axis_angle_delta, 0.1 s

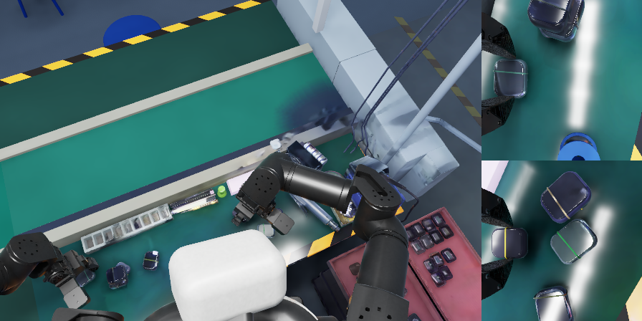R 390 -47 23, 11 13 -98, -77 64 0, 44. L 221 439 19, -1 0 -100, -57 82 0, 51. Camera 25 -20 1227, 42 -2 -91, -5 -100 0

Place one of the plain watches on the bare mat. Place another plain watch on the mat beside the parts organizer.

right position: -0.1 0.0 -0.2; gripper: 6.6
left position: 0.1 -0.2 -0.1; rotation: 0.04 -0.07 1.00 0.4; gripper: 7.8
